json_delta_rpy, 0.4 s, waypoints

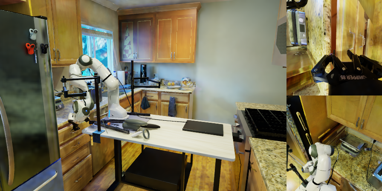R 296 278 -62, 75 -26 -60, -63 -1 -78, 50. Camera -934 1558 578, 36 -91 -20, -93 -37 0

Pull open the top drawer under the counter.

{"arm": {"position": {"x": -44.5, "y": 3.9, "z": -10.0}, "rotation": {"roll": -2.3, "pitch": 18.1, "yaw": -2.2}, "grip": 0.60}}
